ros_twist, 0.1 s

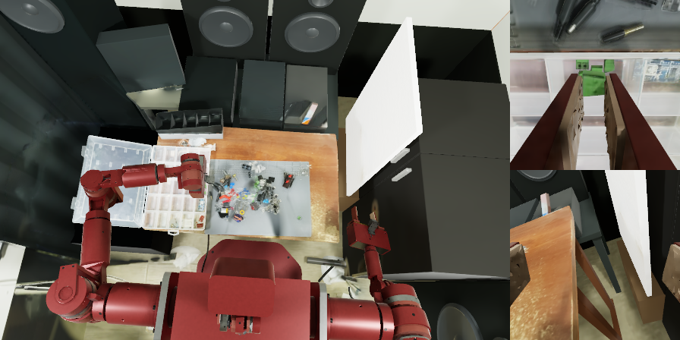R 336 -413 108, 93 0 -37, -12 -94 -32, 74. L 411 201 80, 0 1 -100, -100 -4 0, 10. Camera 69 -12 1311, 32 1 -95, 7 -100 1

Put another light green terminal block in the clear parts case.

right_twist: {linear: {x: 0.000, y: 0.000, z: 0.000}, angular: {x: 0.00, y: 0.00, z: 0.00}}
right_gripper: {position: 0.074}
left_twist: {linear: {x: 0.005, y: 0.055, z: -0.008}, angular: {x: 0.02, y: 0.00, z: 0.04}}
left_gripper: {position: 0.000}
